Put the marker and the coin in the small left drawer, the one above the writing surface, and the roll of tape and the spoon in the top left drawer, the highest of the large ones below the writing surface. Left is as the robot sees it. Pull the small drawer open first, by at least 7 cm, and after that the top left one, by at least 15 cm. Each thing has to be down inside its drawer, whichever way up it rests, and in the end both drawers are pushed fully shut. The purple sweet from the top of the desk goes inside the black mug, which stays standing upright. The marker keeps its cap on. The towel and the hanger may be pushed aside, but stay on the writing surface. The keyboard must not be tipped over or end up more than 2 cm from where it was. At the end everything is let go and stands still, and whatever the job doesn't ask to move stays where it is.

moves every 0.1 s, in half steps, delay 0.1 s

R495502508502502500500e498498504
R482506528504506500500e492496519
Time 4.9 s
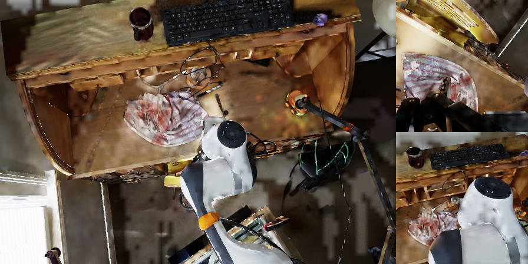C577 R502755288481598499428485432088e545683173

R463512559508514497500e479490540
R434518596514524497500e464486567
R407526629518532496500e446484593
R379532655522538498500e426486615
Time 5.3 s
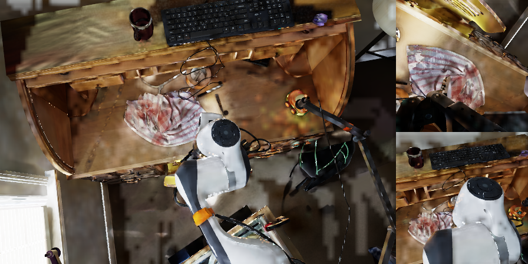C577 R495758298481598507422489438088e541682179

R357538671526540500500e405492629
R335546677530542503500e388502636
R315552675533542507500e372514638
R296558663533542513500e361528633
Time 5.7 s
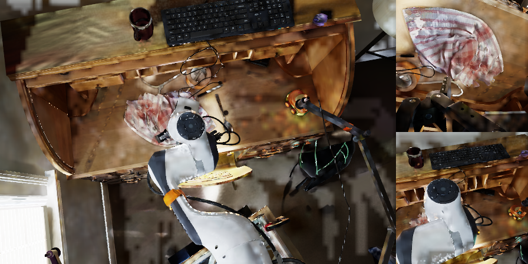C577 R472764321482595527411496454088e529682195

R284562646532538519500e356542625
R282564626532534523500e355554611
R286560601532528525500e353564591
R294556576530522525500e362568572
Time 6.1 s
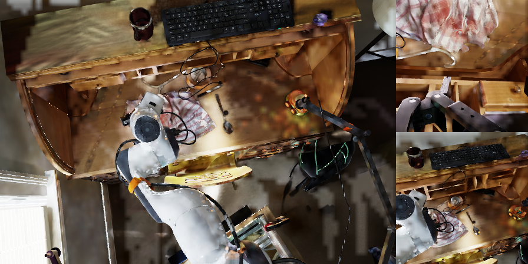C577 R443773336477588543406491467088e513686209

R312550557526518526500e375570557
R341540540522514524500e393566544
R376530531518510521500e416556531
R416514525513508515500e442542521
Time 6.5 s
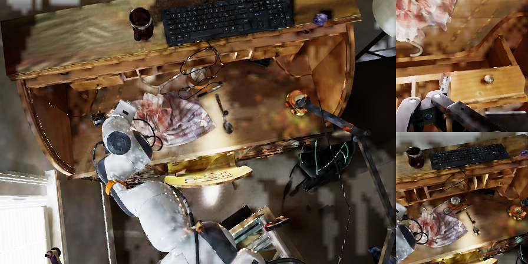C577 R415783340469578554405481473088e496694217

R454500524509506507500e465526513
R480490522506504503500
R494484521
R497484516
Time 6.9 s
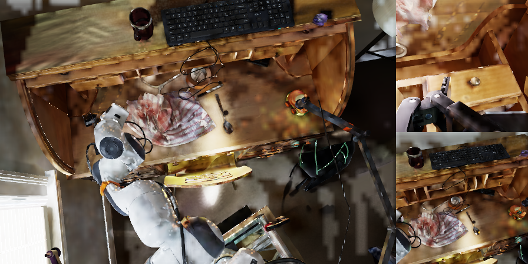C577 R407786342467575557406478475088e490699219

R497488512
R495490510
R495492508
R497496506
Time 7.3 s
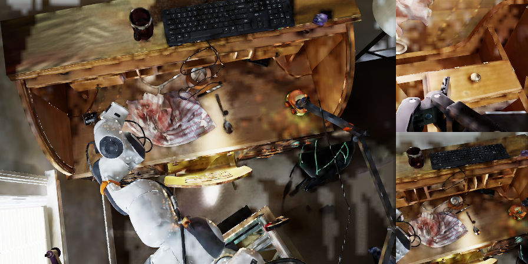C577 R407784343467574558406478475088e490699219

R496500504
hold
hold
hold
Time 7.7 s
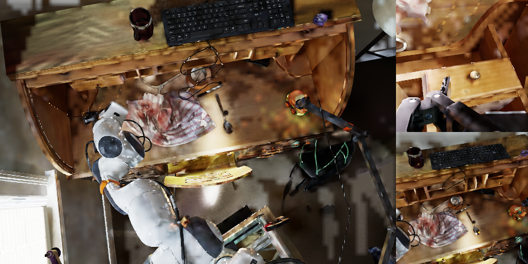C577 R407784344467574559406478475088e489699220

hold
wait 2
R497506512500500500493
R491514529500500500493
R478534566500500500475
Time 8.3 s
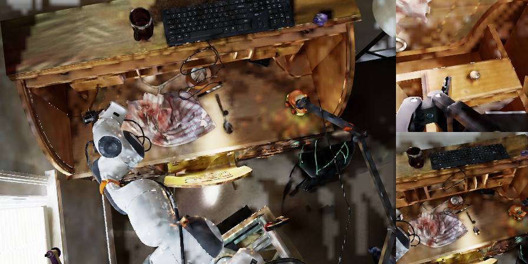C577 R406784344467574559406478475084e489700221

R467552599498500500480
R460562616498500500467
R458566618496498500478
R459558600496498500485
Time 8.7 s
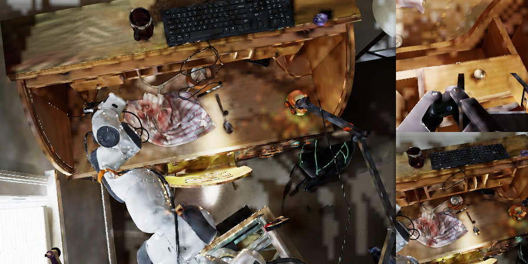C577 R403791357468573560405479476047e484710229

R461548580
R465538559
R468532543
R478520528
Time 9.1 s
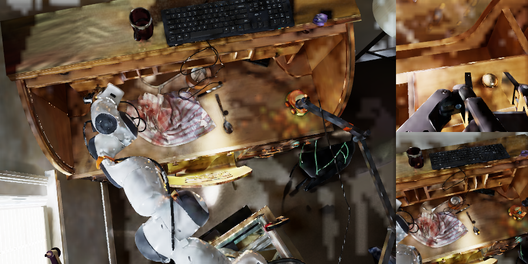C577 R399798366469573560405479476042e481720237

R485510517
R493502511
R497498506496496502500
R500498502494496503500
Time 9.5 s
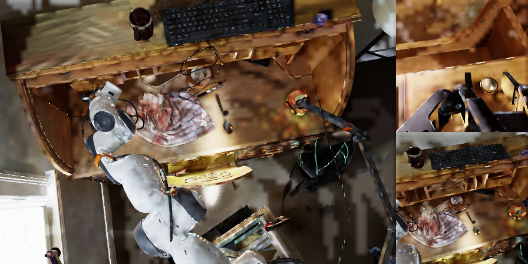C577 R397800369468573561405479476042e480724239

R500500502494496503500
R502502502
hold
hold
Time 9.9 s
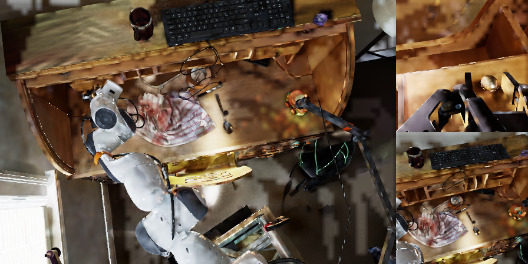C577 R397800370467574559406478475042e481725240

R498502496
hold
hold
hold
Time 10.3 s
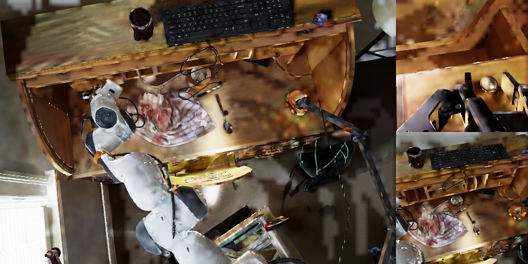C577 R397800369466574558406477475042e481725240

hold
hold
R502500500500502498460
R502500500500502498460
R502500500500502498462
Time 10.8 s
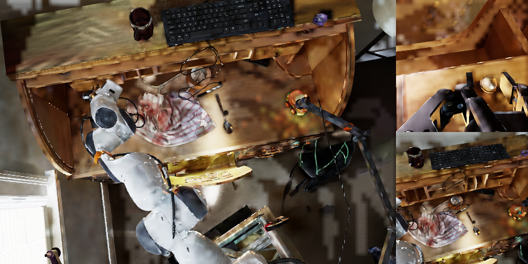C577 R397800369467574558406477475034e481725240

R502498500502502500472
R508500503502502500479
R508500503502502500479
R508500503502502500479
R508500503
R508500503
R508500503
R508500503
R511500485
